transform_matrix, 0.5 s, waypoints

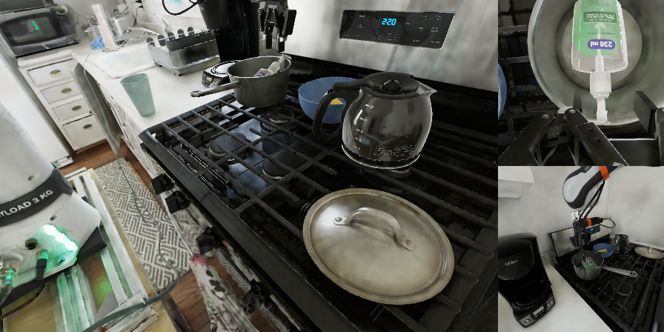R 660 74 174, -14 1 -99, 10 100 -1, 55. Camera 130 -511 367, 43 66 -62, 78 -62 -13
matrix: -0.985 0.100 -0.142 0.660 0.100 0.995 0.007 0.074 0.142 -0.007 -0.990 0.174; gripper: 0.055

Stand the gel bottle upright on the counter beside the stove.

matrix: -0.988 0.104 -0.116 0.653 0.103 0.995 0.014 0.074 0.116 0.002 -0.993 0.118
